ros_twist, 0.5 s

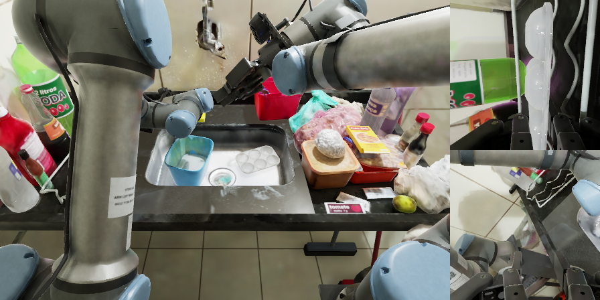R 356 -19 293, -23 82 -53, 64 -28 -71, 36. L 596 328 58, 11 94 -33, -4 -33 -94, 19. Camera -155 -36 613, 73 2 -68, 1 -100 -2

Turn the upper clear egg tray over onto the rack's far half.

right_twist: {linear: {x: 0.000, y: 0.000, z: 0.000}, angular: {x: 0.00, y: 0.00, z: 0.00}}
right_gripper: {position: 0.036}
left_twist: {linear: {x: 0.000, y: 0.000, z: 0.001}, angular: {x: 0.00, y: 0.00, z: 0.00}}
left_gripper: {position: 0.034}
